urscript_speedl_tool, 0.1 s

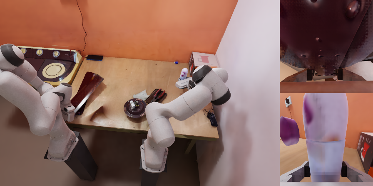R 377 1039 1038, -40 26 88, 91 1 41, 51. L -564 1097 660, -28 83 -48, 87 1 -49, 44. Camera 1138, 1 76 64, 100 -1 0

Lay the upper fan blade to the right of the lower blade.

speedl(in_tool([0.000, 0.000, 0.000, 0.00, 0.00, 0.00]), a=5) # right
rq_move(51) # right
speedl(in_tool([0.089, 0.157, -0.063, -0.16, -0.10, -0.21]), a=5) # left
rq_move(255) # left
